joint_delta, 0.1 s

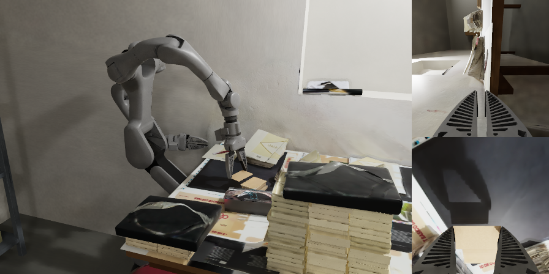R joints 38 -12 -156 -90 20 11 37, 560 -152 65, 17 -7 -98, 41 91 1, 97. L joints 148 -1 10 -106 85 17 49, 261 240 24, 98 19 -1, -1 0 -100, 16. Camera 958 -1667 806, -32 88 -34, 94 34 0

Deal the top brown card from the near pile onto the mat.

R521494489455477489478499 L500500500500500500500501
